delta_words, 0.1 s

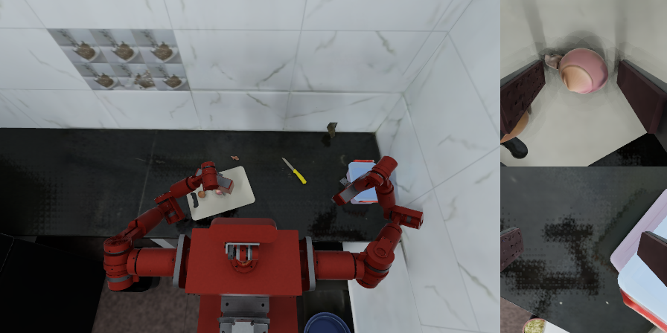R 395 1081 425, -2 98 22, 82 -11 57, 92. L -159 1178 481, 1 100 8, 93 2 -36, 59. Camera 1208, -1 89 46, 100 1 0

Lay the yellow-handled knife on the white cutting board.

R left 23 away 28 tipleft 1 close 12 L left 8 up 37 away 6 tipright 1 close 1
